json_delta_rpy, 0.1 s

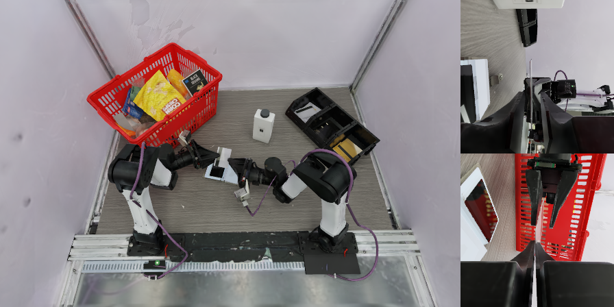R 284 34 102, 27 95 -12, 4 11 99, 1. L 311 91 107, 43 -90 -6, 1 -7 100, 19. Camera -171 10 952, 50 2 -86, -1 -100 -3

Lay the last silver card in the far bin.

{"right": {"position": {"x": -0.5, "y": -1.9, "z": 2.2}, "rotation": {"roll": -0.3, "pitch": 0.3, "yaw": -0.6}, "grip": 0.00}, "left": {"grip": 0.23}}
